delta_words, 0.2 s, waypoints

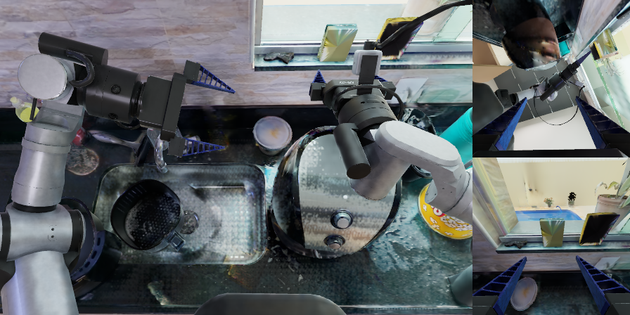R 226 517 472, 0 27 96, 100 0 0, 102. L -33 453 308, 94 33 -6, 20 -39 90, 103. Camera 1027, -2 89 45, 100 3 0

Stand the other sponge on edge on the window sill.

R right 1 up 2 near 1 tipaway 0 open 1 L right 0 tipaway 0 open 1
